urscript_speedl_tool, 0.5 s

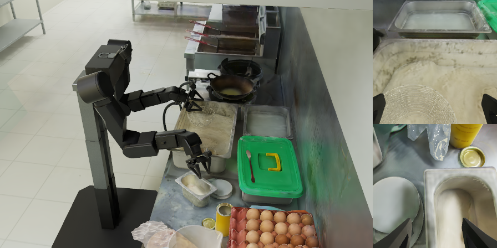R 82 1147 1265, 37 78 -51, -78 -5 -63, 51. L 84 1082 1778, 92 37 -12, -13 2 -99, 99. Camera 1284, 0 56 83, 100 0 0

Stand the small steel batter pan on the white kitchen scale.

speedl(in_tool([-0.048, -0.005, 0.061, 0.00, 0.01, 0.01]), a=5) # right
rq_move(122) # right
speedl(in_tool([0.000, 0.000, 0.000, 0.00, 0.00, 0.00]), a=5) # left
rq_move(2) # left
